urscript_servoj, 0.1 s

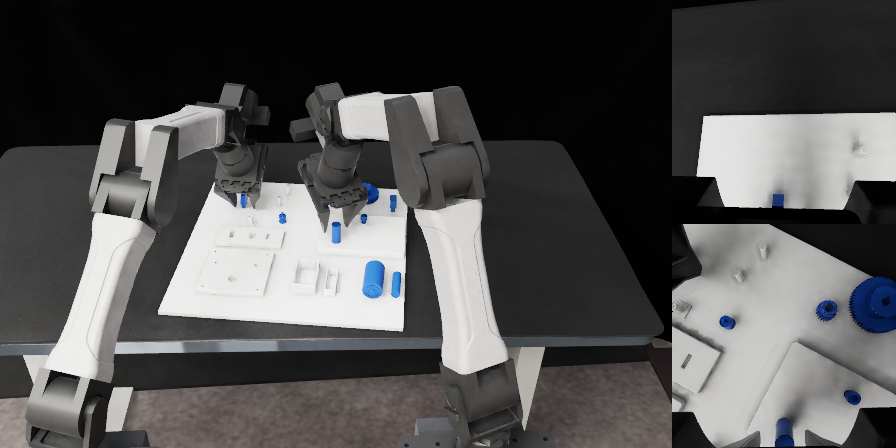R joints 20 120 96 -40 0 -1, 437 -90 57, 41 15 -90, 35 -94 1, 38. L joints -18 144 125 -36 -4 -6, 562 75 21, 57 -11 -82, -19 -98 -1, 34. Camera -542 -43 776, 81 -4 -59, -5 -100 0
servoj([0.3524, 2.0890, 1.6696, -0.7033, 0.0004, -0.0090]) # right
rq_move(124) # right
servoj([-0.3183, 2.5129, 2.1823, -0.6325, -0.0725, -0.0986]) # left
rq_move(138) # left

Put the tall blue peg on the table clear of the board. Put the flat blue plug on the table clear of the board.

servoj([0.3475, 2.1100, 1.6624, -0.6875, 0.0016, -0.0054]) # right
servoj([-0.3106, 2.5190, 2.2124, -0.6305, -0.0728, -0.0995]) # left
rq_move(137) # left
